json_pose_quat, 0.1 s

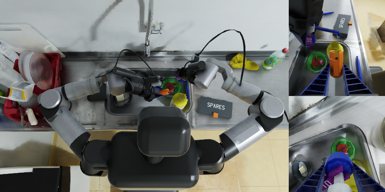R 437 -183 246, 42 18 -89, -25 -92 -31, 56. L 321 -64 304, 2 -81 -59, -100 -2 0, 28. Camera -18 29 1218, 33 0 -94, -1 -100 0
{"right": {"position": [0.437, -0.183, 0.246], "rotation": [0.128, -0.959, 0.156, -0.200], "gripper": 0.056}, "left": {"position": [0.321, -0.064, 0.304], "rotation": [0.319, 0.637, -0.622, 0.325], "gripper": 0.028}}

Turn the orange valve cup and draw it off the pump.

{"right": {"position": [0.396, -0.182, 0.246], "rotation": [0.077, -0.975, 0.167, -0.122], "gripper": 0.015}, "left": {"gripper": 0.000}}
